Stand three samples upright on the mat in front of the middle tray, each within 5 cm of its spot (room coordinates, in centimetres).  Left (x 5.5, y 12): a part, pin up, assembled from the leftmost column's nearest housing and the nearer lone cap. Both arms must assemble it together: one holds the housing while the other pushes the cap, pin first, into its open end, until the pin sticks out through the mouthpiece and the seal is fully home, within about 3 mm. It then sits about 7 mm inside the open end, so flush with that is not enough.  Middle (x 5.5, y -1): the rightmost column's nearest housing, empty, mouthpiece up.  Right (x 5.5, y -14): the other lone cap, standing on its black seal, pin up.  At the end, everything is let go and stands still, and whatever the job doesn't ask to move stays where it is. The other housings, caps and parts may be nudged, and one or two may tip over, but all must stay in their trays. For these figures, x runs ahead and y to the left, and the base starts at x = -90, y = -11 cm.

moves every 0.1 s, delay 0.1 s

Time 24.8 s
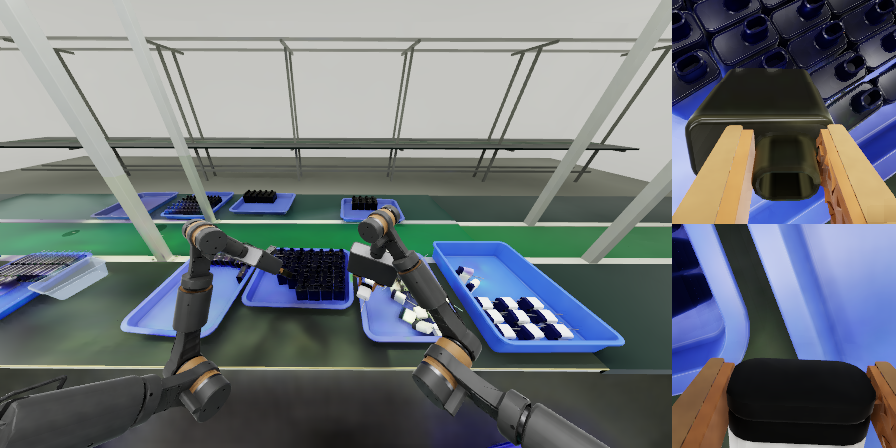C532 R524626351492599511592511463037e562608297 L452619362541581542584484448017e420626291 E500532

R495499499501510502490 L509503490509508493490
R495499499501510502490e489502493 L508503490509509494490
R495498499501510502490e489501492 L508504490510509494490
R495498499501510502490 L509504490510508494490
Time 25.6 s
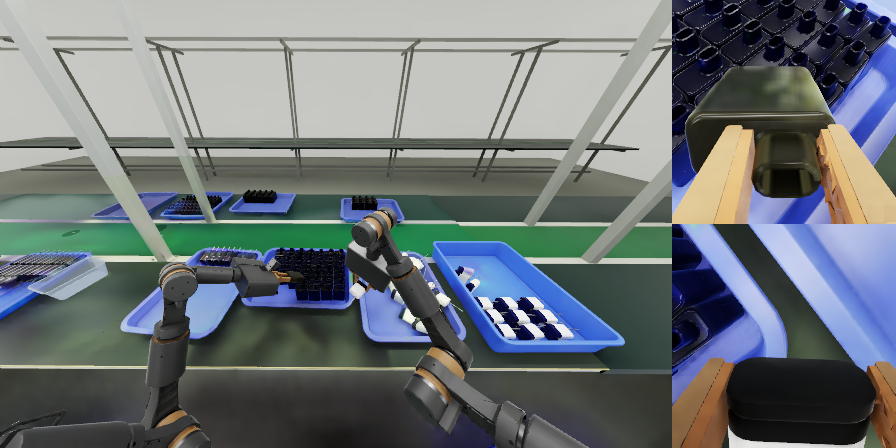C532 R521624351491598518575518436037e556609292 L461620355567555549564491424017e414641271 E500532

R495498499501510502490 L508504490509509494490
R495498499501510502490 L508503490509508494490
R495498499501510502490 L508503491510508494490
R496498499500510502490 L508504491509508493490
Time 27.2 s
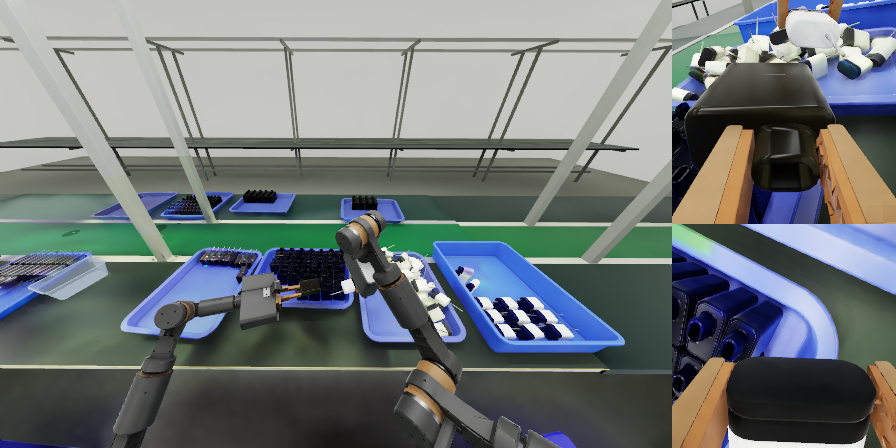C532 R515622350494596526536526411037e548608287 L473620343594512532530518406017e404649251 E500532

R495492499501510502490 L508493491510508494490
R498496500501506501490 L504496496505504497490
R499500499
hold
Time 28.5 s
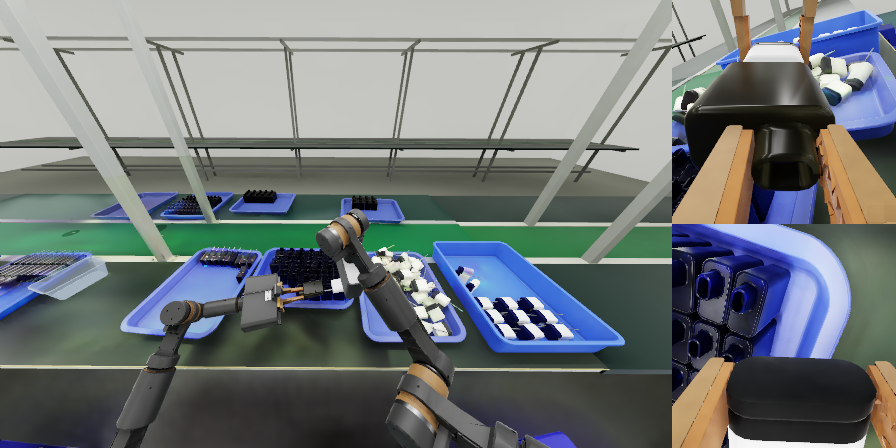C532 R506619348495596527524527407037e543604284 L476618339597501523522526406017e403649252 E500532

R490501497e501496504
R490500498
R491500498
R493500499
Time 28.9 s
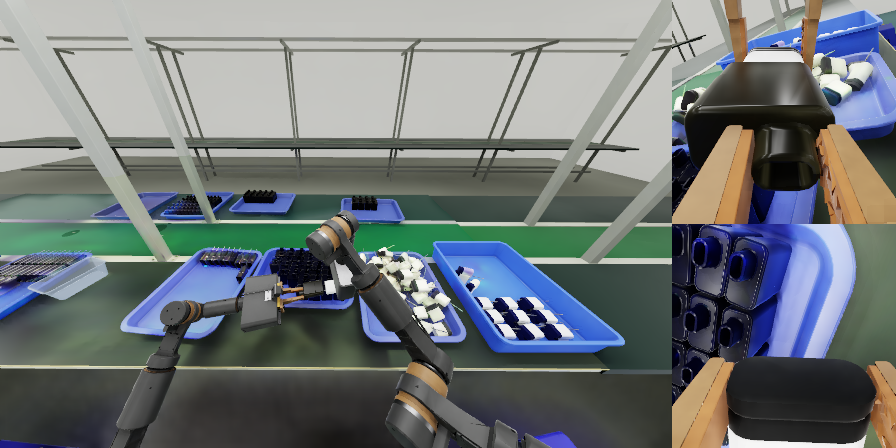C532 R502619347496596527524527407037e542603284 L476618339597501523522526406017e403649252 E500532

R494500499
R494500498
R492500498
R491500498e500495504
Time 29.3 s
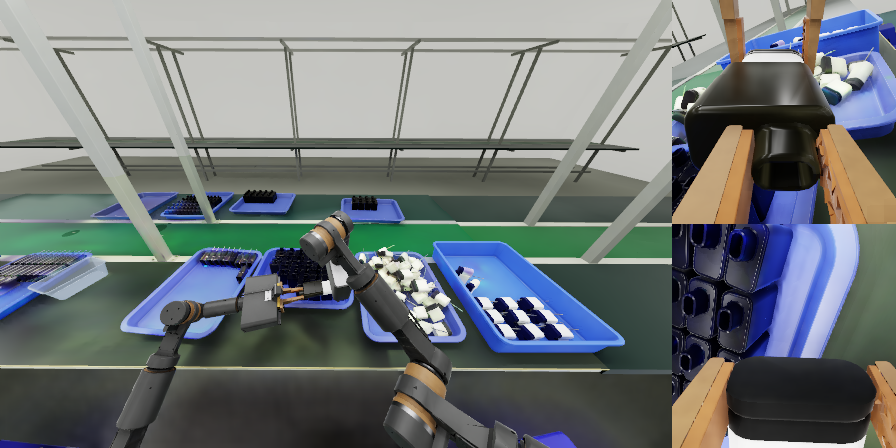C532 R499619346496596527524527407037e541602284 L476618339597502523522526406017e403649252 E500532

R488500497e500495504
R487500497
R491500497
R497500499499500500514
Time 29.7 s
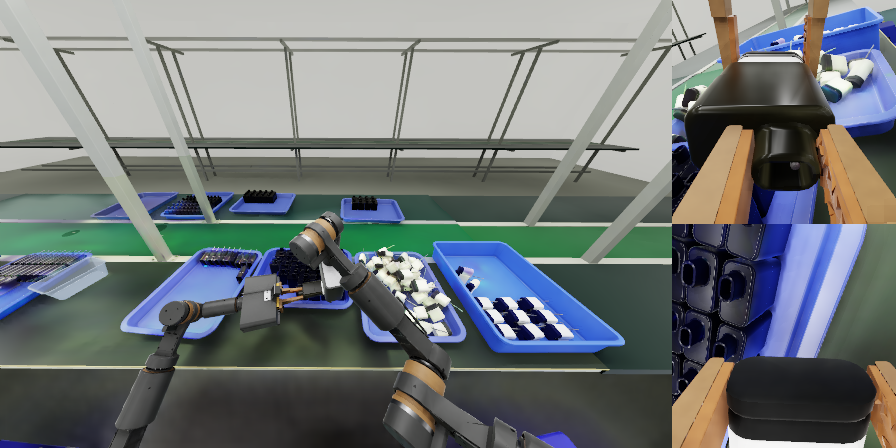C532 R494619345496596527524527407037e540600285 L475618339597502524522527406017e403649252 E500532

R500500500499500500510
R500500500500500500506
hold
hold
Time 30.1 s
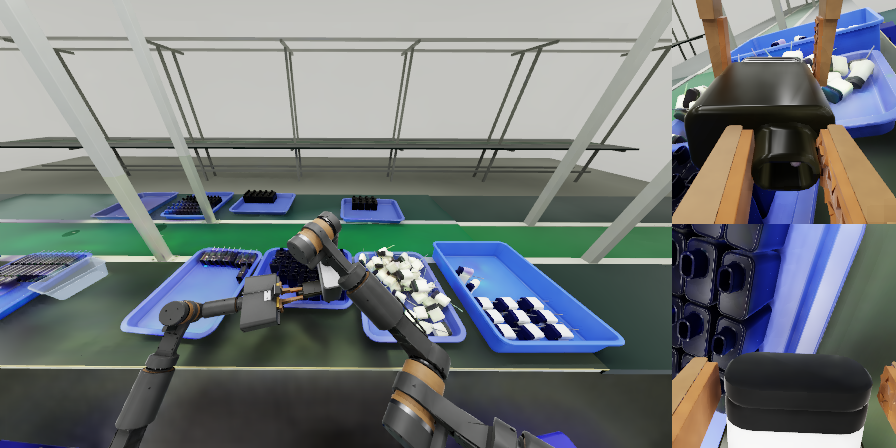C532 R493619345496596527524527407047e540600285 L475618339597502524522527406017e403649252 E500532

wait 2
R505503501499498506500
R509505503497496513500
R507504503497498509500
R508501502497498509500
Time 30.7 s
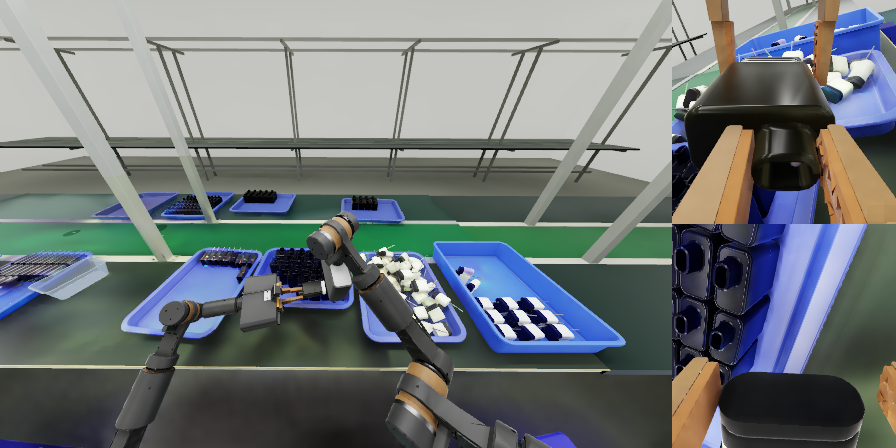C532 R496620346485596524524527407046e543604285 L475618339597502524522527406017e403649252 E500532

R510500502497496514500
R508501503498498509500e514511504
R506500502497498509500e513509504
R507500502497497514500
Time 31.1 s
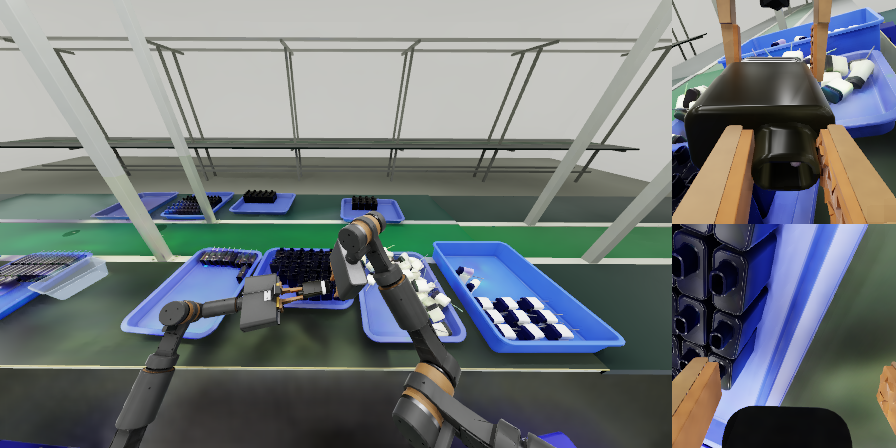C532 R498620346469593518524527407046e548609286 L475618339597502524522527406017e403649252 E500532

R505500502496496516460
R501500500496496515460
R500499500496496515463
R500500500496496516475
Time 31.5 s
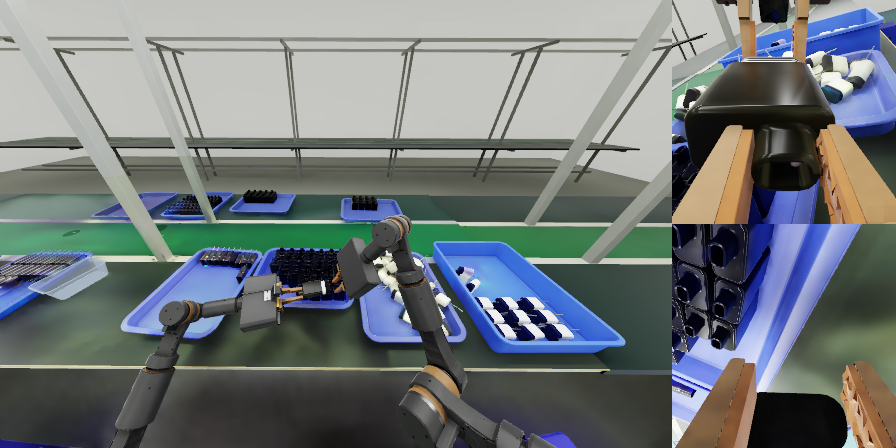C532 R499620346447584511524527407019e552614285 L475618339597502524522527406017e403649252 E500532

R501500500496496516486
R500500500496496515500
R497501500498498508500
R493501498
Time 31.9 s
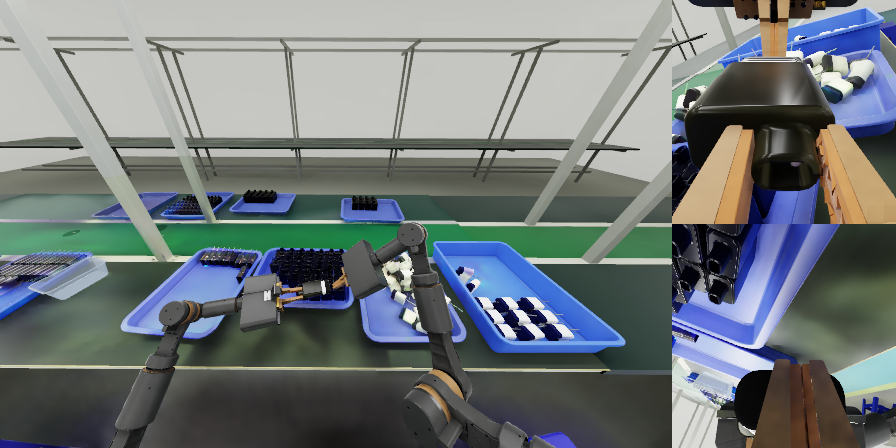C532 R499619346429571503524527407000e554617284 L475618339597502524522527406017e403649252 E500532

R491500498
R493500498
R494501498e503501501
R494501499e503501501
